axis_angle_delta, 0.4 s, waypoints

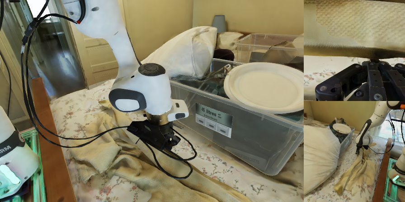R 488 -154 47, 19 7 -98, -30 95 1, 0. Camera 195 -553 543, 44 74 -51, 85 -53 -4

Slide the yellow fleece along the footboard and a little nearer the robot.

position: 0.4 0.0 3.0; rotation: -0.14 -0.96 0.22 0.4; gripper: 4.0
